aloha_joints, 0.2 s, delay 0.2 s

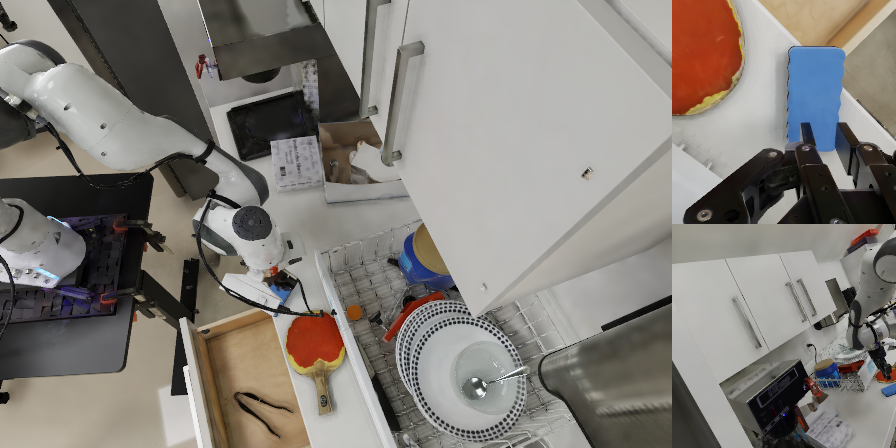R joints 19 33 -34 -115 28 140 -92, 585 -141 89, 0 0 -100, -86 51 0, 22. Camera 706 -511 1120, 4 45 -89, 100 -8 0
[0.330, 0.579, -0.586, -1.999, 0.483, 2.447, -1.608, 0.25]

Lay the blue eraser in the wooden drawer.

[0.329, 0.577, -0.585, -2.010, 0.483, 2.454, -1.609, 0.25]
